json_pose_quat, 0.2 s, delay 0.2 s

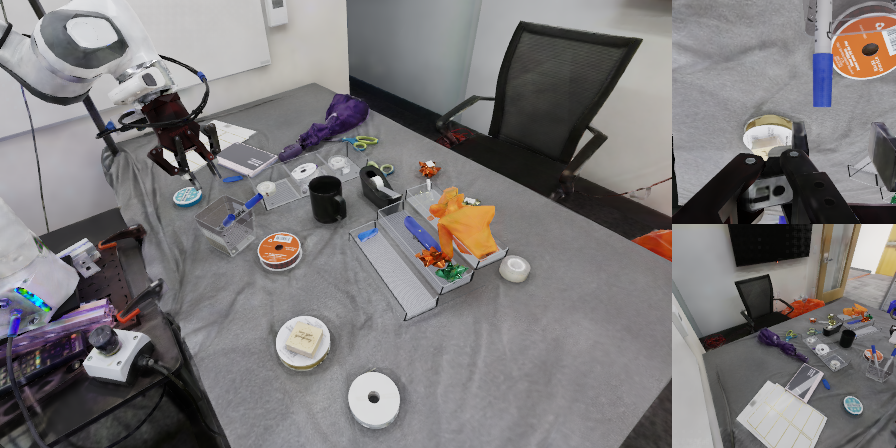R 369 -88 222, 11 -49 -86, 98 22 0, 42. Camera 263 -727 615, 39 63 -67, 82 -57 -6
{"arm": {"position": [0.369, -0.088, 0.222], "rotation": [0.204, 0.603, 0.754, -0.161], "gripper": 0.042}}

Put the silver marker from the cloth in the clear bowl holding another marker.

{"arm": {"position": [0.369, -0.086, 0.221], "rotation": [0.198, 0.604, 0.755, -0.164]}}
